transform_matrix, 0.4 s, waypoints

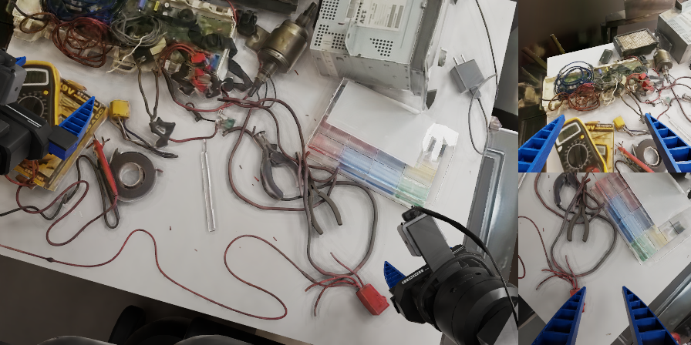R 251 -187 104, 27 31 -91, 72 -69 -2, 47. L 333 327 194, 77 -19 -61, -24 -97 -1, 102. Camera 174 3 1000, 15 4 -99, 28 -96 0
right matrix: 0.635 0.722 0.274 0.251 0.652 -0.692 0.310 -0.187 0.413 -0.018 -0.910 0.104; gripper: 0.047
left matrix: 0.585 -0.244 0.773 0.333 -0.154 -0.970 -0.189 0.327 0.796 -0.009 -0.605 0.194; gripper: 0.102

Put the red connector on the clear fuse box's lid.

right matrix: 0.494 0.870 -0.007 0.194 0.844 -0.477 0.246 -0.177 0.210 -0.127 -0.969 0.060; gripper: 0.046
